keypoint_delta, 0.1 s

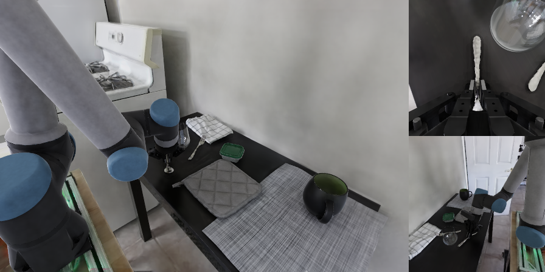R -133 480 604, -12 89 43, 96 0 26, 7. Camera 509, 1 53 85, 100 -2 0

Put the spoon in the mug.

R503463491508500503495500499
